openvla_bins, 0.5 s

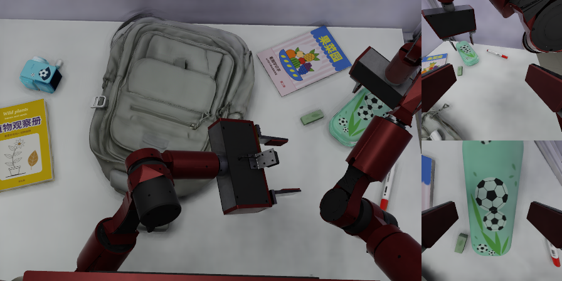R 383 -92 992, 10 25 96, 69 68 -24, 92. L 140 49 795, 84 4 54, 17 93 -34, 92. Camera 969, 0 -35 -94

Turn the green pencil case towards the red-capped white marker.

128 133 141 128 130 129 254 128 128 128 128 128 128 254
